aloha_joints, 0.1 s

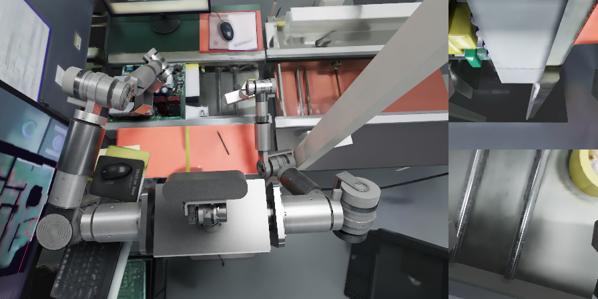R joints 136 -113 -85 -76 -18 100 -13, 562 -116 146, 36 9 -93, 27 -96 1, 80. L joints 164 -108 -85 -56 34 -66 -125, 523 362 220, 1 68 -74, -100 0 -1, 79. Camera -28 -38 1248, 29 0 -96, -4 -100 -1
[2.868, -1.893, -1.483, -0.972, 0.601, -1.152, -2.179, 0.99, 2.374, -1.971, -1.492, -1.327, -0.313, 1.753, -0.219, 1.00]

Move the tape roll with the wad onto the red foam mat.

[2.868, -1.893, -1.483, -0.972, 0.601, -1.152, -2.179, 1.00, 2.455, -1.958, -1.270, -1.184, -0.389, 1.619, -0.347, 1.00]
